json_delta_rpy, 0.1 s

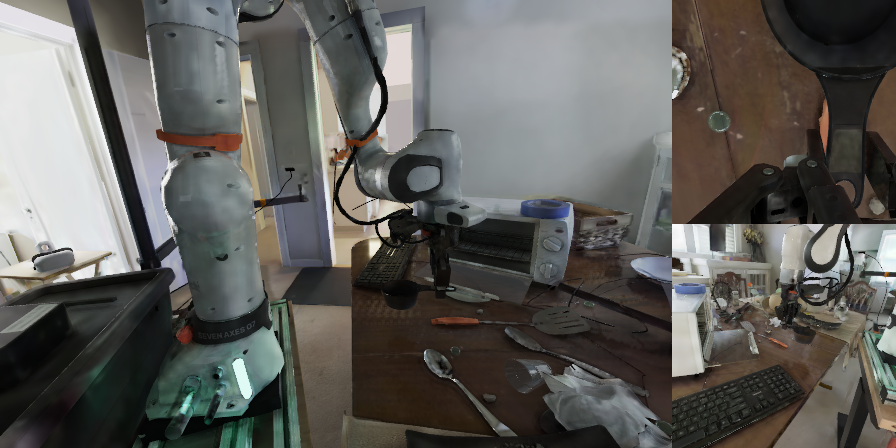R 427 54 96, 2 0 -100, 42 91 0, 28. Camera 101 -444 431, 19 94 -27, 97 -22 -9

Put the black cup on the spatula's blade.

{"arm": {"position": {"x": 9.6, "y": -10.1, "z": -0.2}, "rotation": {"roll": 0.0, "pitch": 0.1, "yaw": -3.0}, "grip": 0.00}}
